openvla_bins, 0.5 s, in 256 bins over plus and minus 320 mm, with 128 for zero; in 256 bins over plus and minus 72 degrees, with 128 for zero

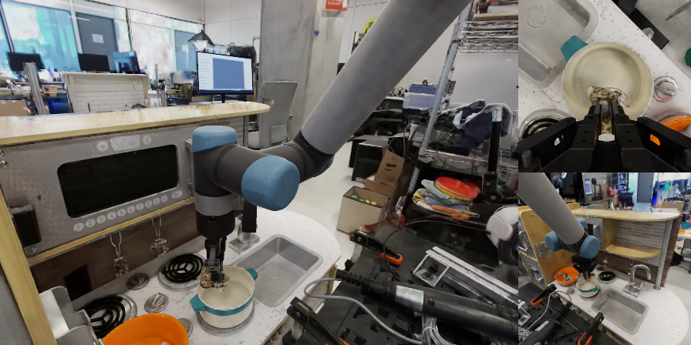R -89 208 533, -5 93 37, 1 37 -93, 10. Camera 572, 5 -93 -37

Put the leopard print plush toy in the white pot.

128 134 130 128 128 128 0
